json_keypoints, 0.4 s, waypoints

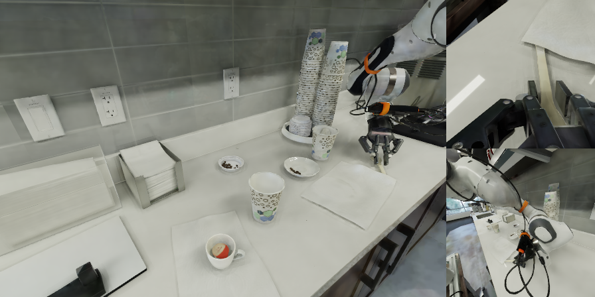R 364 -291 22, -41 64 -65, 85 53 -2, 26. Camera 231 544 447, 67 -56 -48, -66 -75 -3
{"arm": {"points": [413.2, -367.2, 100.1, 344.1, -303.0, 22.4, 383.6, -278.4, 21.4]}}

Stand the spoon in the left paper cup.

{"arm": {"points": [412.6, -364.4, 97.0, 345.4, -301.1, 17.0, 383.9, -276.6, 17.1]}}
